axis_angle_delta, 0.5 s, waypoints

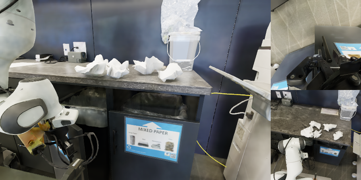R 416 127 -289, 17 -7 -98, 41 91 1, 37. Camera 35 -250 151, 93 21 -31, 23 -97 2

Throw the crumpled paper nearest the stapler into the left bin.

position: -0.1 0.2 2.2; rotation: -0.18 -0.32 0.93 2.5; gripper: 3.7
